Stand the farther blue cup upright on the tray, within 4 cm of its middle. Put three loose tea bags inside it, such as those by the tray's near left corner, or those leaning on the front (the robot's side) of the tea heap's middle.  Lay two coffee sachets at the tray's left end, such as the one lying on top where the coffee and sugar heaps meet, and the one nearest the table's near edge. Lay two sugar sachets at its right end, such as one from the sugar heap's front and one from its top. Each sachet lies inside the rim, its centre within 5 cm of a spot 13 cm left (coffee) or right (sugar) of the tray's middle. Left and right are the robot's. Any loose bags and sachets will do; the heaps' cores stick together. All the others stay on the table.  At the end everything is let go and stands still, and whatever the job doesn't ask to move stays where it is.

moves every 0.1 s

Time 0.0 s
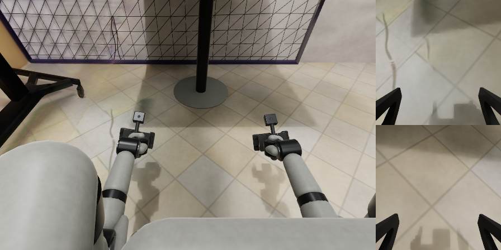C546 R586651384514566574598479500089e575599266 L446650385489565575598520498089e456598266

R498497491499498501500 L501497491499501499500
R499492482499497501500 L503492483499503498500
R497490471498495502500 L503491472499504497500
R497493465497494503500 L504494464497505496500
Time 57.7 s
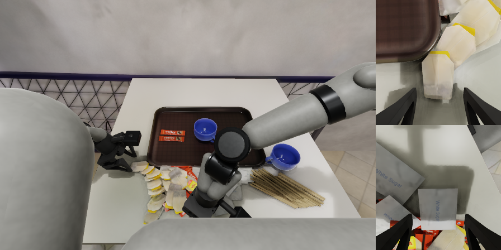C546 R513631297493600504441499419059e586533302 L458631334550587497496499400054e413536264

R500510501 L503504503
R500509501 L506503502
R500509500 L506505501
R500509500 L507505501
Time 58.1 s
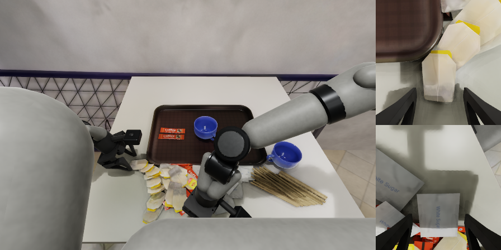C546 R510633298493600504441499419059e584535303 L456633334549587498496500400054e411538264

R500509500 L506504501
R500508501 L506505501
R500507501 L507504501
R500507501 L507504501
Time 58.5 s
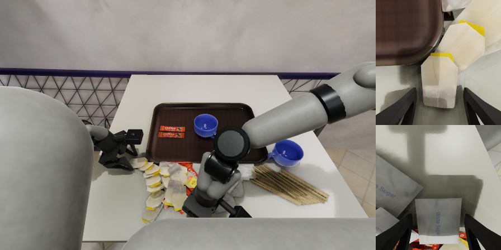C546 R512631296493600504441499419059e585533301 L458630333549587498496499400054e412535263

R500506501 L506504501
R500506501 L507505502
R500505501 L506504501
R500505501 L505502501
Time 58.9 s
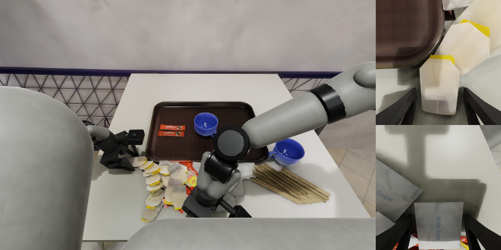C546 R510631298493600504441499419059e584533302 L458631334549587498497499400054e411536264

R500500500 L500500500
L500500500
hold
hold
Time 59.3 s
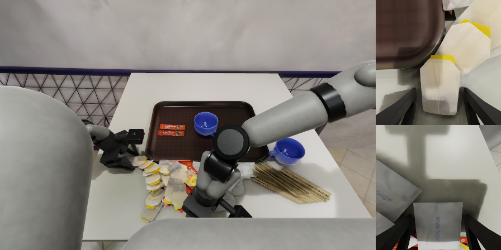C546 R510631298493600504441500419059e584533302 L458630334549587498497500400054e411536264

L503502500
L505504500
R500501499500500500481 L504503500500500500474
R500501499500500500481 L505503500500500500474
R500501500500500500490 L504504499499500500484
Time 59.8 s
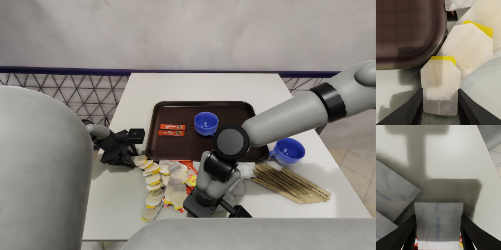C546 R510631298493600504442499419048e584533302 L458630335549587499497500400037e411536264

R500502501500500500493 L503503498499500500491
R500502500500500500493 L503503498499500500491
R501502500500500500493 L503503498499500499492
L503503498
L504503498
R501501499 L502497498
R502500496 L501492498
R502493494 L497481498
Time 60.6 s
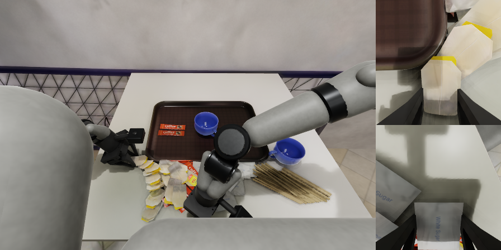C546 R510630297493600504441499419048e584532302 L458629334549587499498500400036e411535264

R503486493e499480498 L495471499
R502482499e498475498 L494473501
R501484501 L497483501
R499487500 L501490499
